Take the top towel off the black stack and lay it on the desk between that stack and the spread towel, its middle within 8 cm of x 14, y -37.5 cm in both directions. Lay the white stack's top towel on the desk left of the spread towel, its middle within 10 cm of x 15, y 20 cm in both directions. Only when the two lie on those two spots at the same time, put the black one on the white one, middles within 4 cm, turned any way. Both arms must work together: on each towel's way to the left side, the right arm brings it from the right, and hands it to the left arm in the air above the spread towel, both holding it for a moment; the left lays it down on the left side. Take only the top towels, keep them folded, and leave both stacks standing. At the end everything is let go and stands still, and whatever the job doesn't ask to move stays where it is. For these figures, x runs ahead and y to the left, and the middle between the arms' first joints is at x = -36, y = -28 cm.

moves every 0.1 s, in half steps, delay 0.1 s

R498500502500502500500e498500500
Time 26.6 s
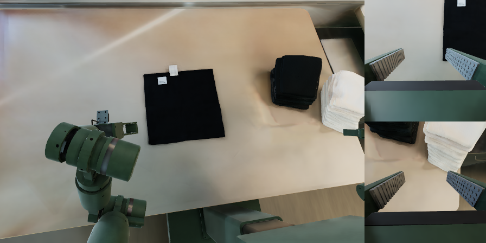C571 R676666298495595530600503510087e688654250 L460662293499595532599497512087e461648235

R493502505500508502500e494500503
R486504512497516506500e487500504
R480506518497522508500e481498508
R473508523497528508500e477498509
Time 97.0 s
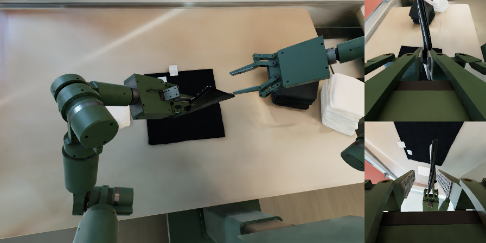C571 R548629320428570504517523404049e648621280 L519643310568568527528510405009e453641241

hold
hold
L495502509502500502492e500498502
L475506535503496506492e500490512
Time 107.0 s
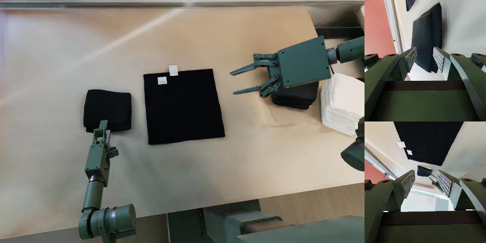C571 R548629320428570504517523404049e648621280 L446686301489553584507585447039e487653160

L503486476e500484466
L502490480502500500500
L503482490508500501500
L500476496510500501500
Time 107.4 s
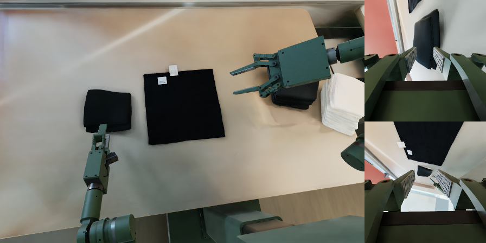C571 R548629320428570504517523404049e648621280 L447681297489550586507587451039e487650154

L500476496510500501500
L500474496512500501500
L500474496512500501500
L500480496508500501500
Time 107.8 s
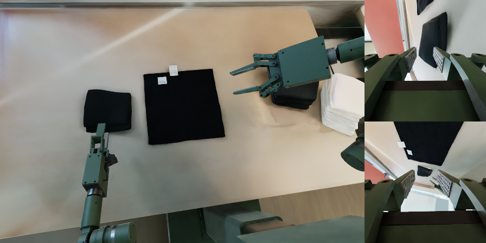C571 R548629320428570504517523404049e648621280 L447675296489542590506591459039e488647149

L500480496506500501500
L500474496508500501500
L501474494510498501500e491484475
L499476494510498501500e489482474
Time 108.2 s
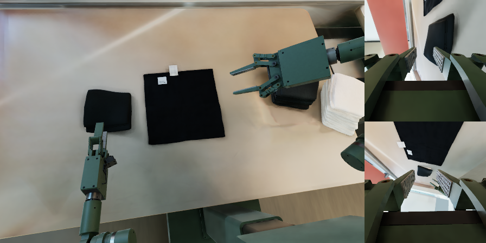C571 R548629320428570504517523404049e648621280 L447670295488536593505593465039e487645145

L501476494508500501500
L501474494508500501500
L501476494508500501500
L500488496
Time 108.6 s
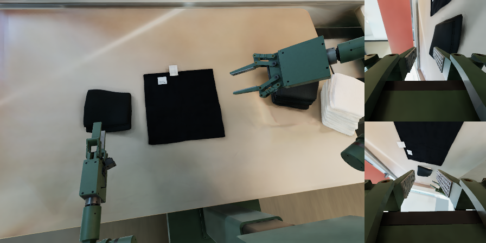C571 R548629320428570504517523404049e648621280 L447664294488530595505595471039e486642141

hold
hold
hold
hold
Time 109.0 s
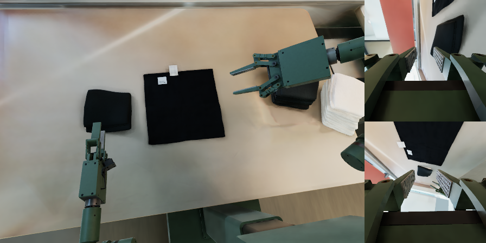C571 R548629320428570504517523404049e648621280 L447664294488530595505596471039e486641140

hold
hold
hold
hold
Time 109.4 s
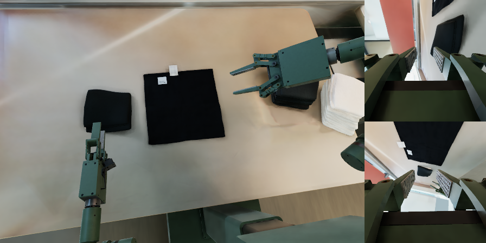C571 R548629320428570504517523404049e648621280 L447664294488530595505596471039e486641140

hold
hold
hold
hold
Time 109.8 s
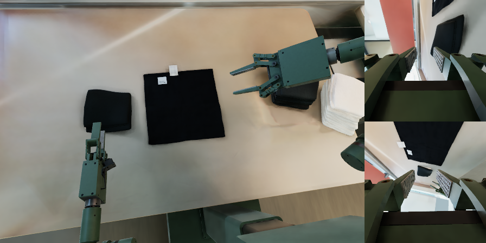C571 R548629320428570504517523404049e648621280 L447664294488530595505596471039e486641141

hold
hold
hold
hold
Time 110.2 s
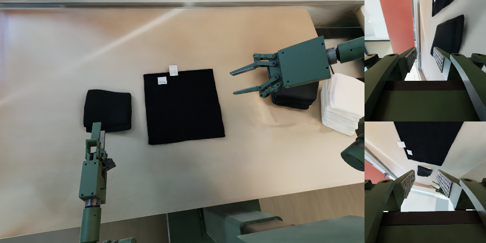C571 R548629320428570504517523404049e648621280 L447664294488530595505596471039e486641141

done
